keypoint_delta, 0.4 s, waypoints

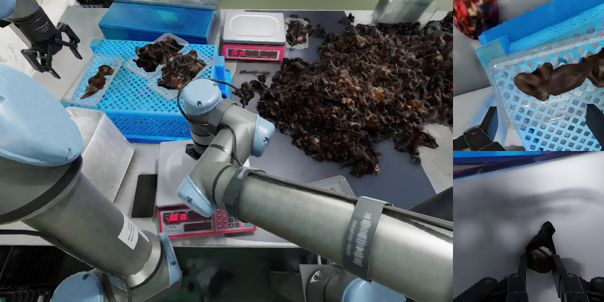R -49 635 293, 0 100 0, 100 0 -8, 27. L -486 481 541, 0 100 0, 42 0 91, 87. Camera 759, 0 89 46, 100 0 0

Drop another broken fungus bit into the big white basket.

R500481500528500497474500502 L500500500498500496502501504
